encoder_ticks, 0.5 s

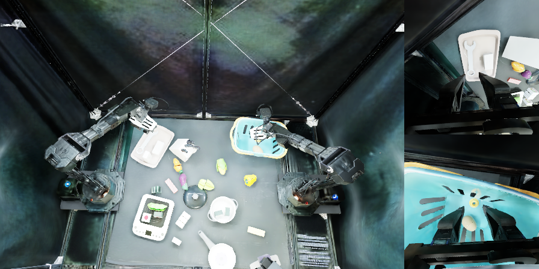R joints -54 -6 42 -16 35 41, 283 -293 71, 35 6 -93, 13 -99 -1, 45. L joints 54 0 21 1 68 -7, 271 282 127, 0 0 -100, -48 -88 0, 32. Camera -242 4 1248, 41 0 -91, 1 -100 1
1438,1981,2530,1864,2451,2518,45,2666,2048,2287,2054,2825,1966,32

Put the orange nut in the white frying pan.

1428,2055,2573,1805,2339,2578,44,2666,2048,2287,2054,2825,1966,32
